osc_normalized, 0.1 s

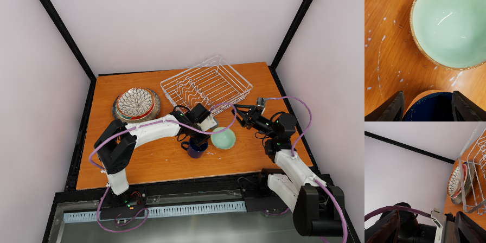R 263 -187 246, 63 78 5, 25 -13 -96, 53. L 228 -61 92, 16 -43 -89, -90 -43 4, 44. Camera -161 36 883, 52 -1 -86, -6 -100 -3

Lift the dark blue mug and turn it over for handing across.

[0.000, 0.000, 0.000, 0.000, 0.000, 0.000, -0.19, -0.002, 0.001, 0.001, 0.002, 0.003, 0.000, 0.01]
